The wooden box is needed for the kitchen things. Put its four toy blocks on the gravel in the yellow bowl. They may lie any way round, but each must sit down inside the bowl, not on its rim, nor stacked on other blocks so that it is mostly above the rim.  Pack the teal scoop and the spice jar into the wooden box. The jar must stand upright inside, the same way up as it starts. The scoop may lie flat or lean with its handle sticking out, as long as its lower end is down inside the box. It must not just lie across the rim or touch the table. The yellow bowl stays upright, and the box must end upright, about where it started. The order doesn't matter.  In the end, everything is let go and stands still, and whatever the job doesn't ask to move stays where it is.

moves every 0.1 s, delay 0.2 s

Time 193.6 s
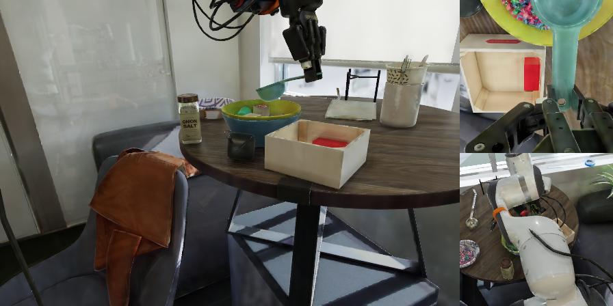C522 R540517384520597484562500578021e418466345

hold
hold
hold
hold
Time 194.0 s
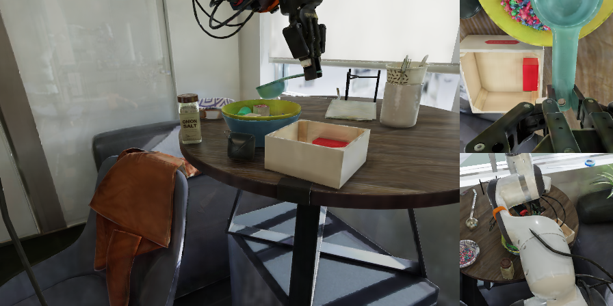C522 R540517385519597485562500578021e419466345

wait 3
R502499487
R505497473499500499490
R507495460
R508493453498501498490
R508492451499500497490
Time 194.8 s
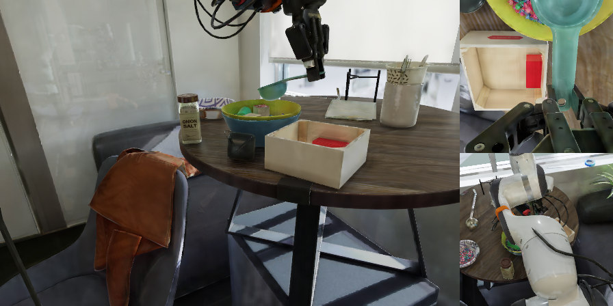C522 R541517379518597484563501578021e419465343

R505493466499500496490
R505494466499500496490
R505495464499500496490
R507496458498500495490
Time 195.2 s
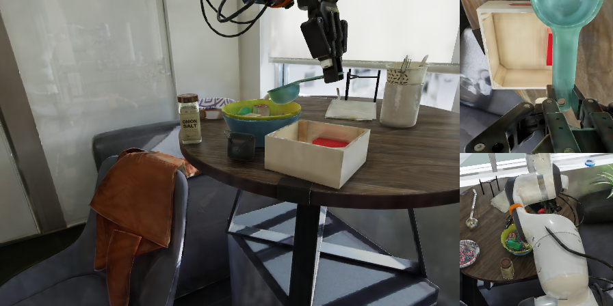C522 R544516367519597483564501577021e418464340

R505496465498499495490
R505501464498499495490
R505504463498499496490
R506508458498499495490
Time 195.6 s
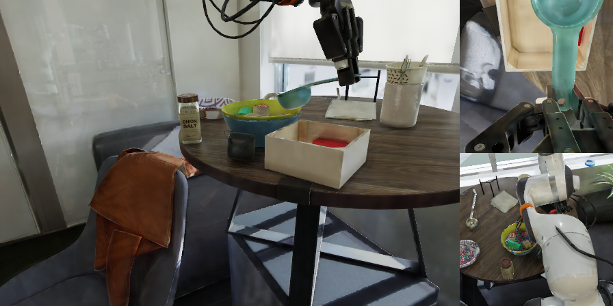C522 R547516355521596482564501577021e417461336

R505505467498499496490
R502517479498499496490
R500524491498499497490
R499529498498499497490
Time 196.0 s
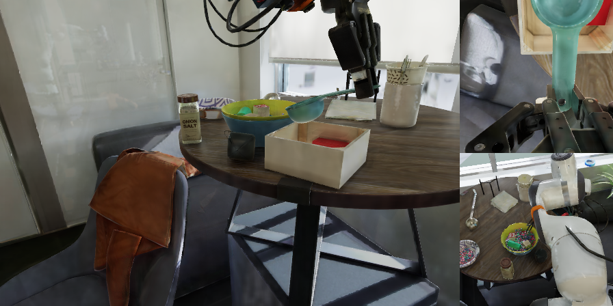C522 R549520344522596481565500576021e416460334

R499528499498499497490
R500519499498500496490
R501514499498500496490
R501510498498501496490
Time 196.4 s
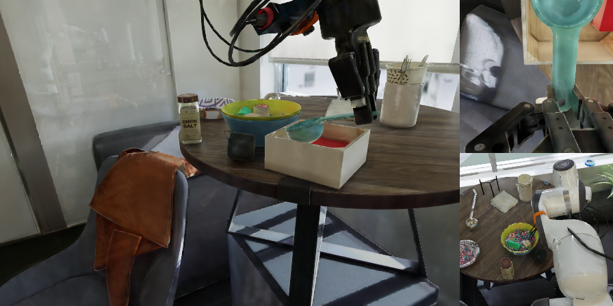C522 R548529344522596481564501577021e416460333

R501508498498501496490
R502507498498501496490
R502506498498501496490
R503505498498501496490
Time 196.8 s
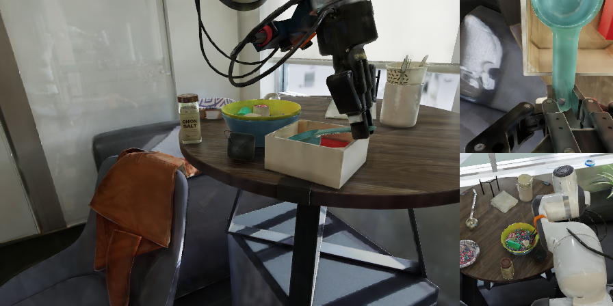C522 R548534344521596482563501578021e416460333

R503505498498502496490
R503505498498502495490
R504502498498502495490
R504500498498501496490
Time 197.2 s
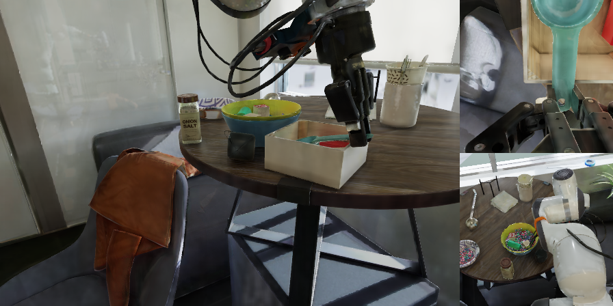C522 R548536344521596482563501578021e416460333

R503498498497501496490
R503497498497501496490
R503497498497501496490
R503497498497501496490
R502498499498501497490
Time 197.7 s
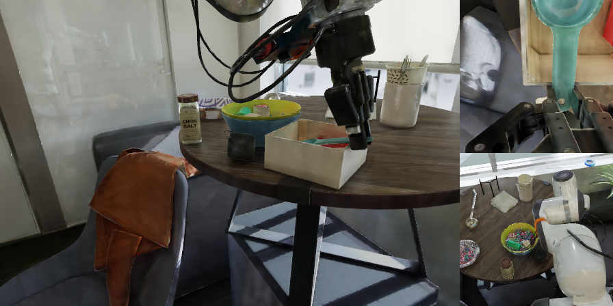C522 R548537344522596482563500577021e416460333

hold
R499498500
R499499500
hold
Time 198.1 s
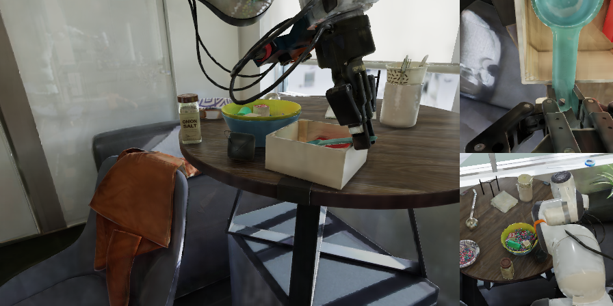C522 R549537344525595480564500577021e416460333

hold
hold
hold
hold
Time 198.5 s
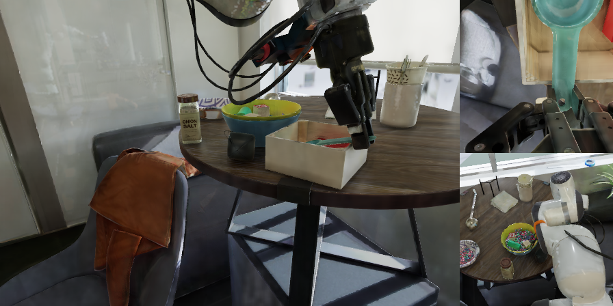C522 R549536343525595479564500577021e415459333

hold
R500498500500500500516
R500498500500500500516
R500497500500500500516
R500496500500500500508
R499488501500499501500
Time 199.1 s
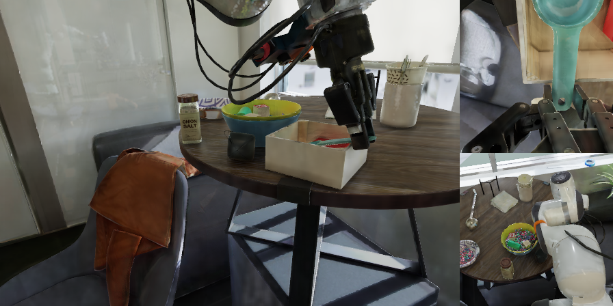C522 R549536343525595480564500577036e415459333

R499479501500497501500
R499477504499490504500
R498477507498482507500
R497484512498477509500
